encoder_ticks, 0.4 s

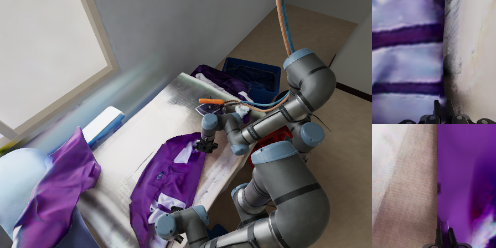R joints -40 -111 -114 -46 90 -60, 440 29 29, -2 -1 -100, 94 34 -2, 9. L joints -37 -93 -138 -39 90 139, 325 505 30, -1 0 -100, -100 -6 1, 9. Camera 208 532 1103, 34 -45 -83, -80 -60 -1
1594,783,757,1522,3076,1363,9,1632,990,475,1606,3077,3634,9

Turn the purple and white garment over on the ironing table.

1702,1036,669,1338,3117,1591,0,1690,1181,494,1372,3114,3752,0
